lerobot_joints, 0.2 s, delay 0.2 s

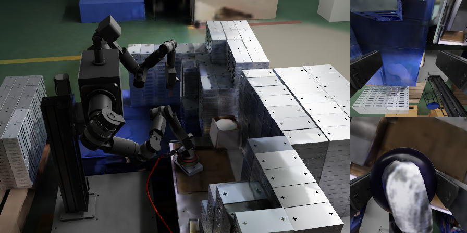R joints 140 -113 10 56 26 -78 -120, 412 6 121, 36 11 -93, 31 -95 0, 73. L joints -120 -78 112 -114 -33 137 -39, 361 410 255, -6 -1 -100, 2 -100 1, 86. Camera 132 -1553 1416, 11 82 -56, 99 -13 0
{"right_j1.pos": 139.7, "right_j2.pos": -112.6, "right_j3.pos": 9.7, "right_j4.pos": 56.2, "right_j5.pos": 26.1, "right_j6.pos": -77.6, "right_j7.pos": -119.5, "right_grip.pos": 85, "left_j1.pos": -120.0, "left_j2.pos": -78.2, "left_j3.pos": 112.0, "left_j4.pos": -114.0, "left_j5.pos": -33.4, "left_j6.pos": 137.3, "left_j7.pos": -39.4, "left_grip.pos": 100}

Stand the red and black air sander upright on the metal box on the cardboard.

{"right_j1.pos": 139.8, "right_j2.pos": -111.7, "right_j3.pos": 6.2, "right_j4.pos": 55.0, "right_j5.pos": 27.9, "right_j6.pos": -74.2, "right_j7.pos": -117.4, "right_grip.pos": 76, "left_j1.pos": -120.0, "left_j2.pos": -78.2, "left_j3.pos": 112.0, "left_j4.pos": -114.0, "left_j5.pos": -33.4, "left_j6.pos": 137.3, "left_j7.pos": -39.4, "left_grip.pos": 100}
